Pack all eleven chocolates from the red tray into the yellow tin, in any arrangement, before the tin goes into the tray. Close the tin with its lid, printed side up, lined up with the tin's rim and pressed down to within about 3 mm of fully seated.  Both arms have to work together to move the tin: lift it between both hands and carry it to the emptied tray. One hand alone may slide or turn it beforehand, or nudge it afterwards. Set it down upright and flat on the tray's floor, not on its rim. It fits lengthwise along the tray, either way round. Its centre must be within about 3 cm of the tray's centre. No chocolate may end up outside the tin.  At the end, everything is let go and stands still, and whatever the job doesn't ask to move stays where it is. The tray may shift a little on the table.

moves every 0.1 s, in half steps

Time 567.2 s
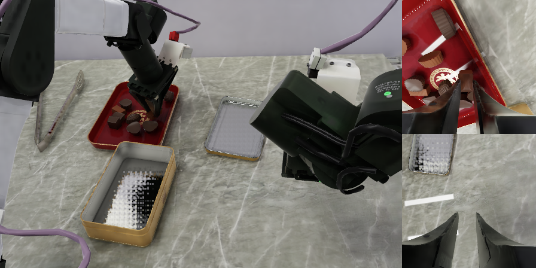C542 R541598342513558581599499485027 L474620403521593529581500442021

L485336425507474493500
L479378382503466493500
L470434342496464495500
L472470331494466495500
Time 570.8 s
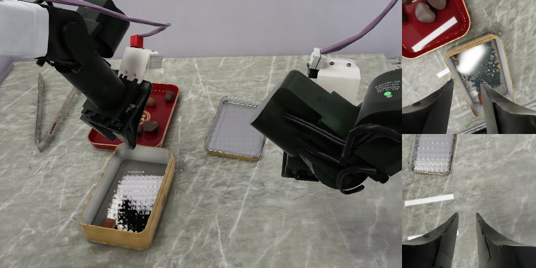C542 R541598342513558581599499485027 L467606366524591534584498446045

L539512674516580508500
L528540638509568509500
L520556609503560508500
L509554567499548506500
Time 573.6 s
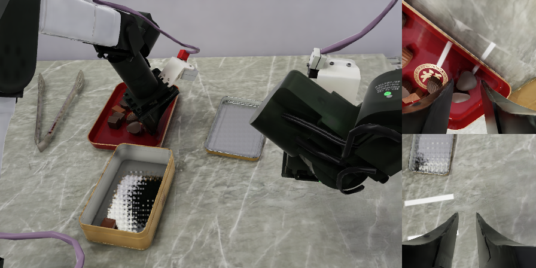C542 R541598342513558581599499485027 L472626394529594518554500416045

L498510504
L497510502498500501494
L497510502498498501494
L497510500498500501489
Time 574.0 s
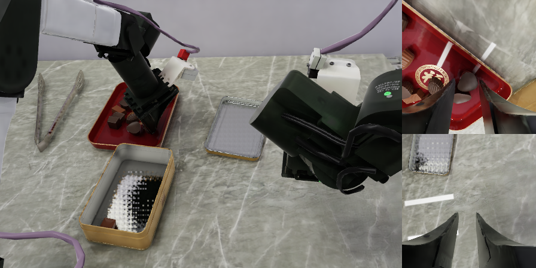C542 R541598342513558581599499485027 L472626394529594518554500416039

L497508500498500501489
L499506498498500501489
L499504498500500500489
L499502498500500500489
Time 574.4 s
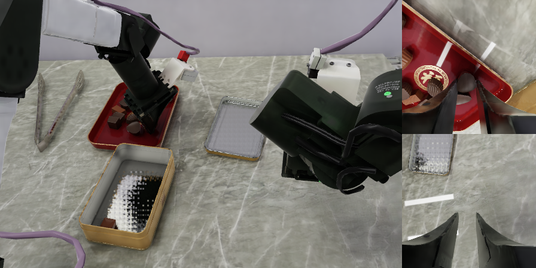C542 R541598342513558581599499485027 L472627394529594518553500416031

L499502498500500500494
L499502498500500500494
L499502498500500500494
L499502498500500500504
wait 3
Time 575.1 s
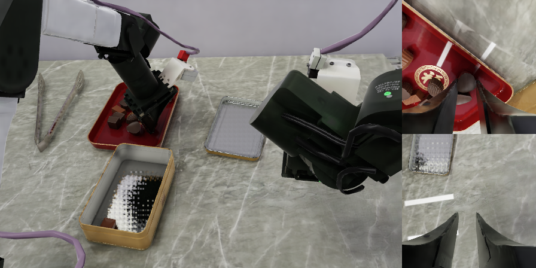C542 R541598342513558581599499485027 L472626394529594518554500416031

hold
L500504497
L499504496
L499504496
L499502496
L499502496
L499502496
L499502496
L499502496
L499502496
L503458498508502497500
L506414498514504492500
L508366484518520487500
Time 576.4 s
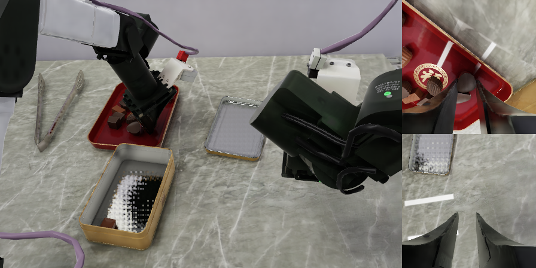C542 R541598342513558581599499485027 L472625393529594518553500415031

L510320476522534482500
L516336429524554475500
L519374383523566474500
L521432342518568474500
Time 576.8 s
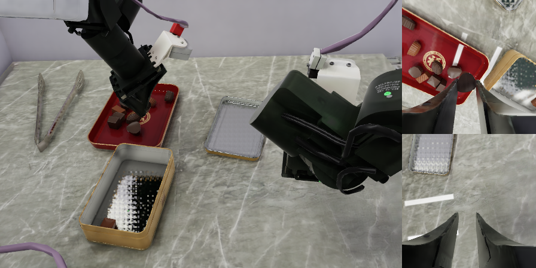C542 R541598342513558581599499485027 L471606382541589519534504406031

L528466330515568477500
L539476339520566476500
L548472347523564474500
L548470352525566470500
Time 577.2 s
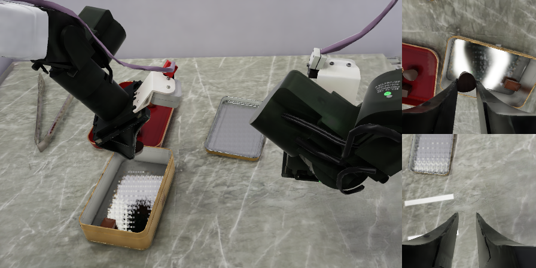C542 R541598342513558581599499485027 L472607354551585508505506400031

L543470355525568467500
L539518393518552474500
L535566425510534480500
L530590473494516495500
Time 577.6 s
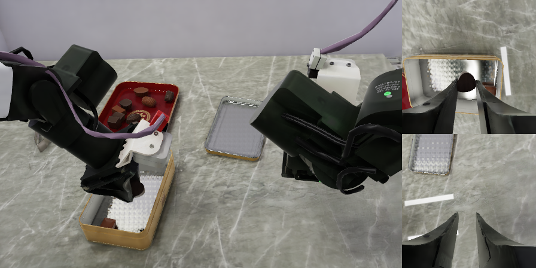C542 R541598342513558581599499485027 L474613335559581498483510402031

L528590505482508503500
L532552527486504501500
L531524529492504499500
L529488531503502493500
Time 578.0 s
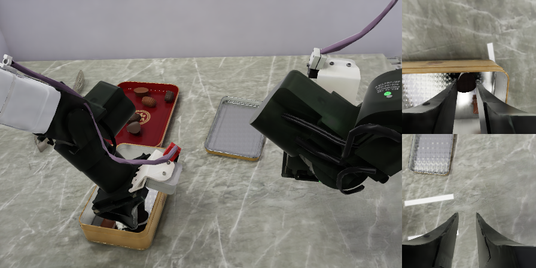C542 R541598342513558581599499485027 L475626334554583488482498402031

L522482526506502495500
L518482519506502495514
L517482517506502495508
L517482517505502496506
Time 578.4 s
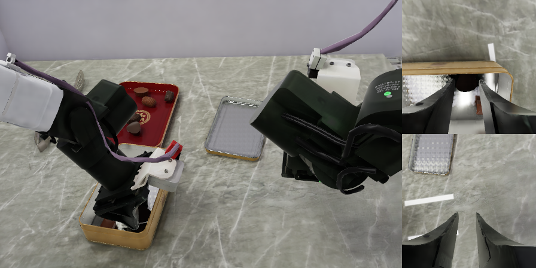C542 R541598342513558581599499485027 L475626334554583488482498402040

L517482517505502496500
L516482515505502496500
L515484514
L511490509
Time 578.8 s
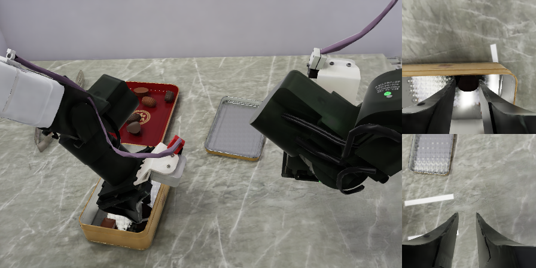C542 R541598342513558581599499485027 L477624336555583490481501402039

L504468502510500493500
L497444500521500488500
L496404498538500477500
L493374493551500471500
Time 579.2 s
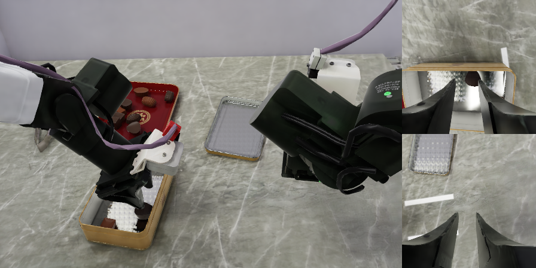C542 R541598342513558581599499485027 L478614339562578501482516403039

L478400524531484488500
L467438561504468505500
L458490609481458518500
L452514646475450523500
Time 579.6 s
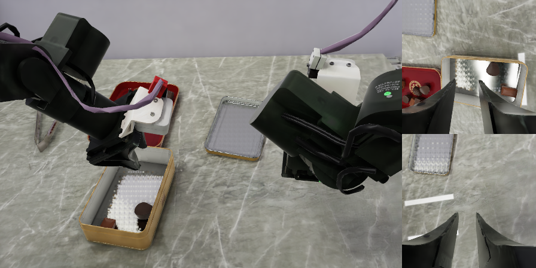C542 R541598342513558581599499485027 L477602349563576514491525403039

L447522652476450522500
L448510651482452520500
L451506654482448520500
L447514652479444522500
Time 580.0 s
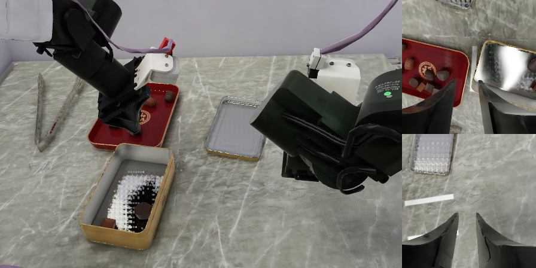C542 R541598342513558581599499485027 L472604375552583520511516402039

L444530641478446521500
L443542633480452520500
L446554606480458517500
L449560586480462517500
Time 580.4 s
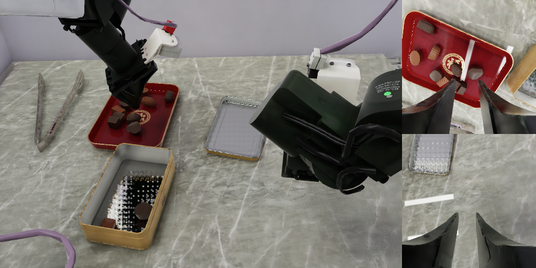C542 R541598342513558581599499485027 L467610397541588522528511405039

L455554554482468516500
L460544536485474513500
L467526516490480510500
L472510505495484506500
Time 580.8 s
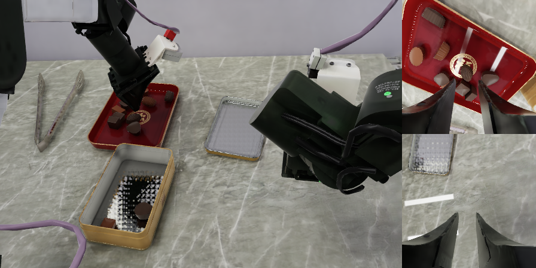C542 R541598342513558581599499485027 L464616403535592520536507407039

L476502500496488505500
L478498501497490502500
L478498501497490502500
L480498502498490501500
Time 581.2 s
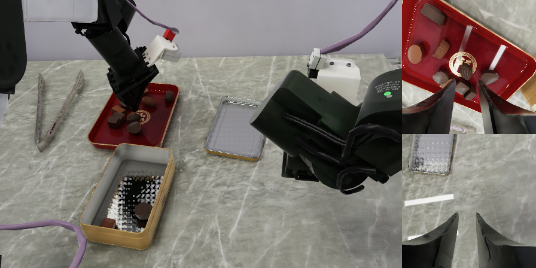C542 R541598342513558581599499485027 L463617403534592520537506407039

L481500504500492503500
L487500502500494503500
L496500501
hold
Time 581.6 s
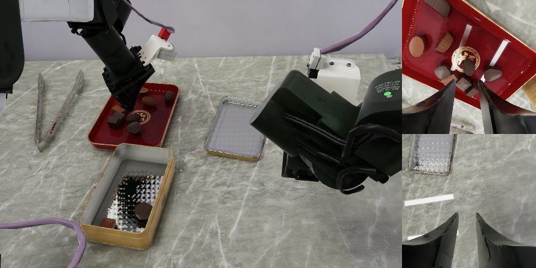C542 R541598342513558581599499485027 L461617404532592520541506409039

hold
hold
L504498499
L504498499
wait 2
L503516500497500500500
L503534500493500500500
L503548500491500501500
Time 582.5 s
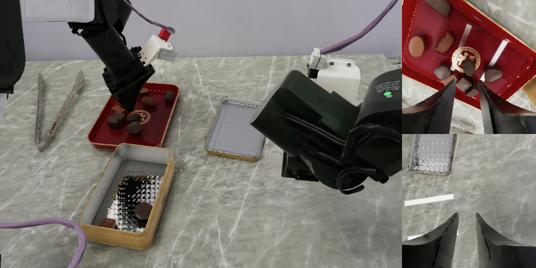C542 R541598342513558581599499485027 L461618404532593520541505409039

L502562499488500501500
L500558497488500501500
L500546500491500501500
L502526503
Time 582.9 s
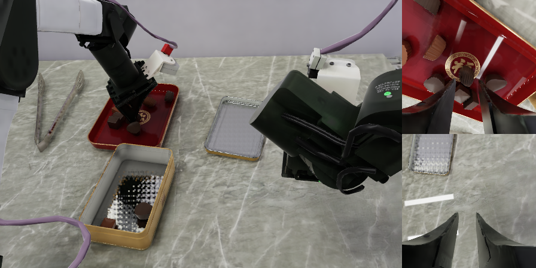C542 R541598342513558581599499485027 L461626403531594514541500409039

L504514502
L503506500
L501506502
L501506502500500500494
L501506502500500500494
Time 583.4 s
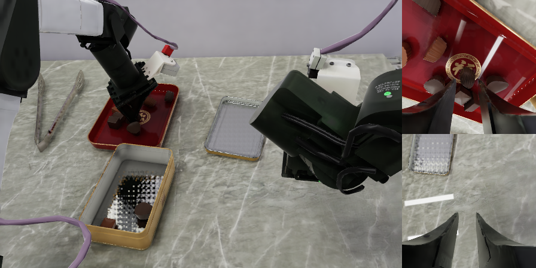C542 R541598342513558581599499485027 L461626404531594514541500409035

L502508499500500500489
L502506499500500500489
L500506500500500500489
L502506499500500500489
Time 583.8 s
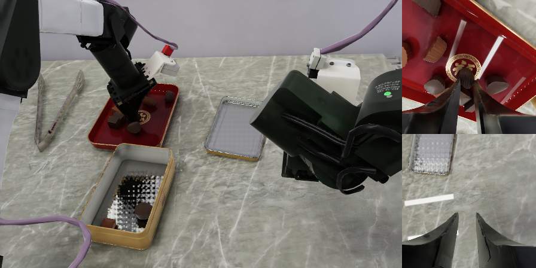C542 R541598342513558581599499485027 L461626404531594514541500409022

L502506499499500498489
L502506499499500498489
L500506497499500498494
L500506497499500498494
